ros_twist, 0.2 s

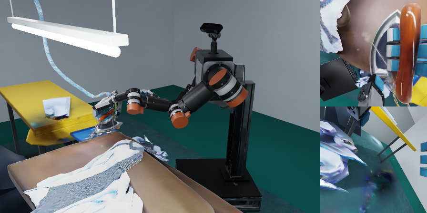R 567 -484 13, 68 15 -72, -18 98 4, 142, tips -102 -34 149, -164 -200 127, -135 -219 125, -105 -237 123. L 708 235 183, -39 -6 -92, 91 10 -40, 19, tips -101 71 132, -92 103 128, -63 115 123, -36 126 115. Base. Head 38 40. Camera 461 1903 854, -2 -94 -34, -100 2 0

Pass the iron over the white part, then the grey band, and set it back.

right_twist: {linear: {x: 0.000, y: 0.000, z: 0.000}, angular: {x: 0.00, y: 0.00, z: 0.00}}
right_gripper: {position: 0.142}
right_thumb: {thumb_x: 0.000, thumb_y: 0.000, thumb_z: 0.000}
right_index: {index_x: 0.000, index_y: 0.000, index_z: 0.000}
right_middle: {middle_x: 0.000, middle_y: 0.000, middle_z: 0.000}
right_ring: {ring_x: 0.000, ring_y: 0.000, ring_z: 0.000}
left_twist: {linear: {x: 0.010, y: -0.042, z: -0.147}, angular: {x: 0.00, y: -0.01, z: -0.01}}
left_gripper: {position: 0.018}
left_thumb: {thumb_x: 0.000, thumb_y: 0.000, thumb_z: 0.000}
left_index: {index_x: 0.000, index_y: 0.000, index_z: 0.000}
left_middle: {middle_x: 0.000, middle_y: 0.000, middle_z: 0.000}
left_ring: {ring_x: 0.000, ring_y: 0.000, ring_z: 0.000}
cmd_vel: {linear: {x: 0.000, y: 0.000}, angular: {z: 0.00}}
head: {pan: 0.00, tilt: 0.00}
